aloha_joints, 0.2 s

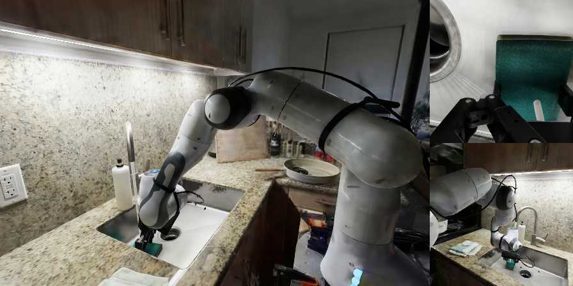R joints -7 64 6 -93 -7 167 -13, 680 -3 -147, 17 5 -98, -27 96 0, 62. Camera 122 516 474, 42 -88 -25, -90 -43 -1
[-0.122, 1.121, 0.110, -1.619, -0.120, 2.917, -0.229, 0.71]

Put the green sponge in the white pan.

[-0.138, 0.971, 0.102, -1.768, -0.097, 2.918, -0.203, 0.25]
